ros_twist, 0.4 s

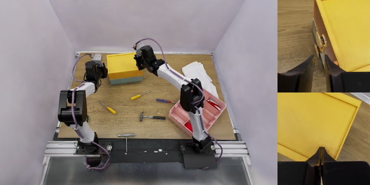R 512 51 164, 69 48 -54, 57 -82 0, 0. L 488 271 129, 90 -19 -38, -15 -98 13, 17. Camera -156 50 961, 49 -1 -87, 0 -100 1

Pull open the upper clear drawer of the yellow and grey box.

right_twist: {linear: {x: 0.000, y: 0.000, z: 0.000}, angular: {x: 0.00, y: 0.00, z: 0.00}}
right_gripper: {position: 0.000}
left_twist: {linear: {x: 0.026, y: 0.002, z: 0.000}, angular: {x: 0.00, y: 0.00, z: 0.00}}
left_gripper: {position: 0.017}
